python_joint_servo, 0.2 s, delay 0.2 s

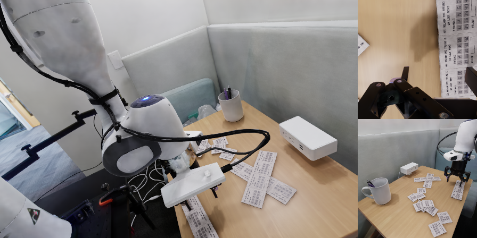R joints 2 33 -6 -151 -5 186 -81, 383 -24 34, 1 -3 -100, -99 12 -2, 77. Camera 379 -370 503, 11 87 -49, 87 -32 -37
arm.servo_j([0.040, 0.570, -0.100, -2.628, -0.096, 3.254, -1.419])
arm.gripper.move(0.077)

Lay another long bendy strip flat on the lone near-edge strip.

arm.servo_j([0.034, 0.595, -0.069, -2.308, 0.115, 2.938, -1.127])
